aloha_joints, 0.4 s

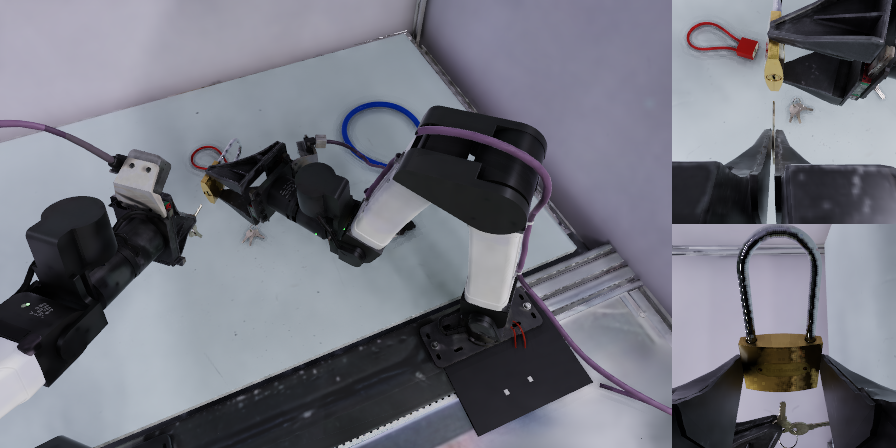R joints 43 104 32 70 9 91, 337 15 159, 84 55 -1, -1 -1 -100, 57. L joints -40 63 36 5 -1 0, 277 78 176, 72 -59 -37, -63 -77 0, 1. Camera -111 -10 700, 48 -18 -86, -37 -93 -1
[-0.694, 1.101, 0.633, 0.080, -0.009, 0.003, 0.02, 0.747, 1.817, 0.566, 1.228, 0.164, 1.582, 0.66]

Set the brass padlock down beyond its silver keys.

[-0.689, 1.101, 0.628, 0.084, -0.007, 0.003, 0.00, 0.747, 1.815, 0.566, 1.216, 0.163, 1.583, 0.19]
